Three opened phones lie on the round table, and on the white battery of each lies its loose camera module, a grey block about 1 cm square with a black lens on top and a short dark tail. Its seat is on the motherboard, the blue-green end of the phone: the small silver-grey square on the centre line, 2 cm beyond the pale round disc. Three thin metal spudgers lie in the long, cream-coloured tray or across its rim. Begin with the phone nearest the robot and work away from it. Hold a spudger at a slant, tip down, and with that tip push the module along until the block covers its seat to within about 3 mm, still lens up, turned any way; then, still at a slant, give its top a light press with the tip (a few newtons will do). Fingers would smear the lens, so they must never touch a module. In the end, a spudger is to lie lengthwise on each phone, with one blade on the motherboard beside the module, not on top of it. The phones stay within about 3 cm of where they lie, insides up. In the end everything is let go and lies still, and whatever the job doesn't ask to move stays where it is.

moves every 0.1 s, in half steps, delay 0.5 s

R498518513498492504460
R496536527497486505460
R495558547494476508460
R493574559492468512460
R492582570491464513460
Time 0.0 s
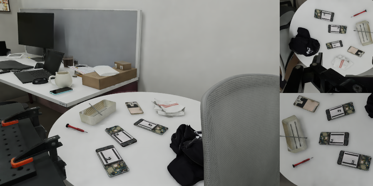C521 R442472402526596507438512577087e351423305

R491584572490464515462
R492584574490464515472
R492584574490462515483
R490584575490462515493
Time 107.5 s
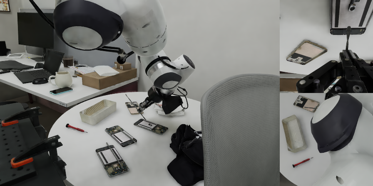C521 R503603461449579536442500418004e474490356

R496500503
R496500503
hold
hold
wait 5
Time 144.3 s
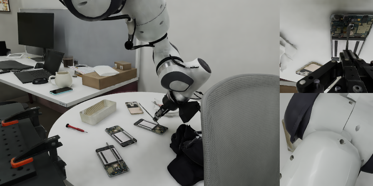C521 R521607449459583538441508420004e472482365

R500506496
R500506496
R502506496
R502506496
R502506496
R502506496
R502506496
R502504496
R501504498
R501504498
R501504498
R501504498
R501504498
R501504498
R501504498
R501504498
R501504498
R499492497
R496478498
R496470498
R496462498
R498458504495500497496
R498456508490498493496
R499462511480498481496
R498470513471496472496
R496480513466496465496
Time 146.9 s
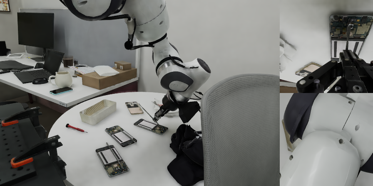C521 R521607448459583538441508419004e472481365

R494488513465496463496
R496494509463498462496
R498500504463500462496
R498508499467500468496
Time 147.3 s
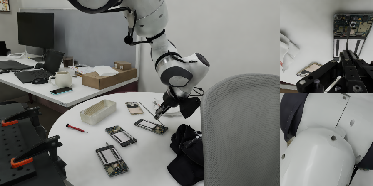C521 R523605449464587534442508419004e471478368

R496514496471500472496
R495516493479502479496
R495518491486502484496
R495512491493504492496
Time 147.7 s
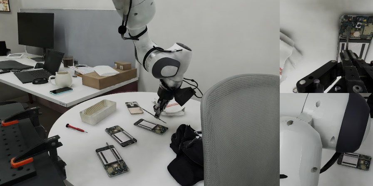C521 R524606452482597517445504417004e465472378

R495514491
R495514493
R494512495
R493514496
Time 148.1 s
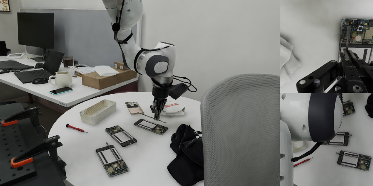C521 R524609453496600503447500415004e459471388

R492514498
R491512500
R491512500
R493510501
